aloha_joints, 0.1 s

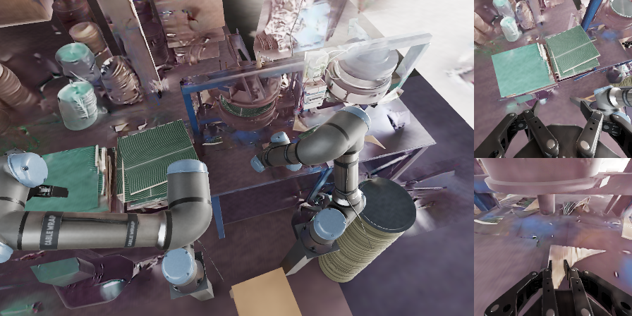R joints -62 -113 -123 -168 -75 194, 542 -259 -2, 74 9 -67, 12 -99 0, 28. L joints -6 -76 -77 -121 72 102, 247 608 515, 30 -10 -95, -30 -95 0, 88. Camera -231 138 1261, 52 -13 -85, -26 -97 0
[-0.105, -1.318, -1.343, -2.120, 1.261, 1.773, 1.00, -1.091, -1.977, -2.144, -2.931, -1.306, 3.380, 0.33]

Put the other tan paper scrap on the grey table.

[-0.105, -1.318, -1.343, -2.120, 1.261, 1.773, 1.00, -1.038, -1.947, -2.195, -2.921, -1.258, 3.431, 0.32]
